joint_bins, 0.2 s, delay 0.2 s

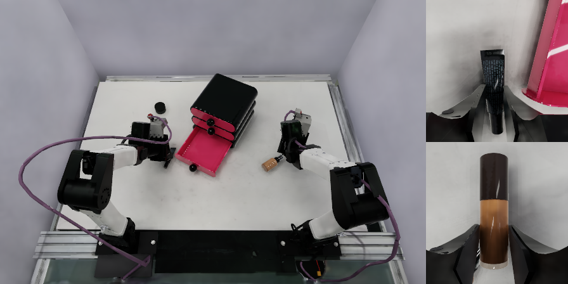R joints 13 88 40 -2 24 23, 352 -282 54, 68 -26 -69, -34 -94 2, 32. L joints -9 96 41 2 19 -6, 338 199 22, 52 -40 -75, -25 -91 32, 22. Camera -163 1 959, 51 2 -86, 1 -100 -2

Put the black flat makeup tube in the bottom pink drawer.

128 129 129 128 128 127 0 128 126 132 120 128 128 0
